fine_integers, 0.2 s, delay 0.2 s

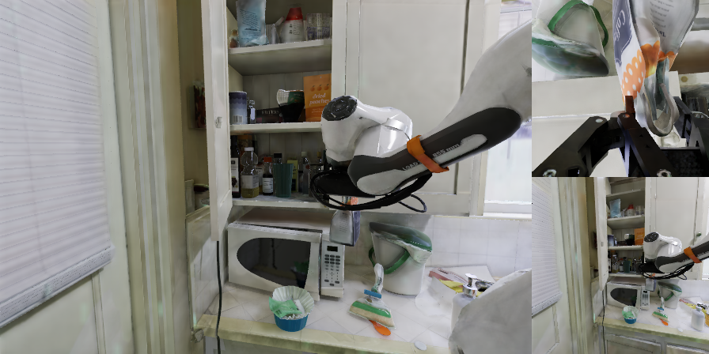R 451 -194 433, 46 -64 -61, 82 57 2, 35. Camera -78 423 561, 85 -52 -11, -52 -85 0
45139,-19434,43328,10633,20117,-4975,3505

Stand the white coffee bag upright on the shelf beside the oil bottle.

55851,-14351,48702,9106,20764,-4552,1
